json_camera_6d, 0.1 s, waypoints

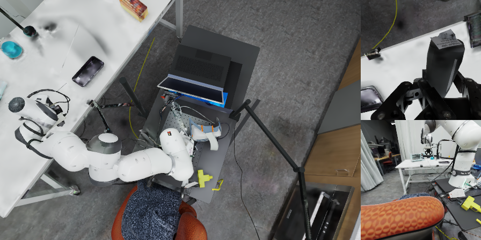R -733 -22 1143, -13 13 98, -77 61 -18, 47. Camera 1273, 0 -25 -97
{"arm": {"position": [-0.733, -0.022, 1.143], "rotation": [0.620, 0.784, -0.016, -0.773, 0.608, -0.182], "gripper": 0.047}}

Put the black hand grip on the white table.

{"arm": {"position": [-0.731, -0.109, 1.180], "rotation": [0.461, 0.885, 0.064, -0.875, 0.466, -0.135], "gripper": 0.007}}
